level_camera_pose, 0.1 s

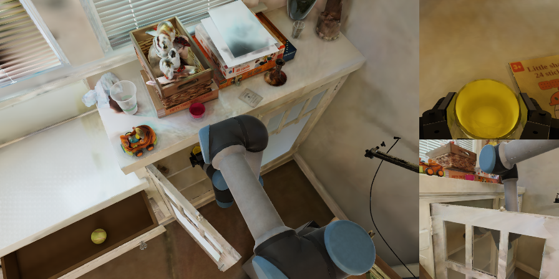R -42 1220 570, -38 57 73, 89 0 46, 55. Camera 1256, 1 89 46, 100 -1 0
R489805393462557573589500546055

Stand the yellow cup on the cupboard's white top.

R490803392462557573589500546044
